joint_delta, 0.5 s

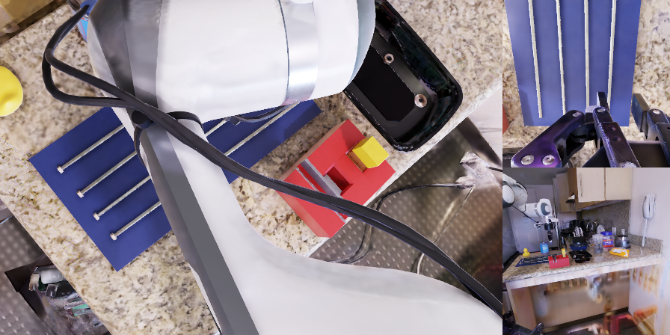R joints 7 23 5 -85 -3 108 65, 668 127 120, 0 -1 -100, 80 60 -1, 30. Camera 455 200 708, 10 -19 -98, -2 -98 19

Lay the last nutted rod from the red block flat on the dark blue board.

R501508499509509498492501
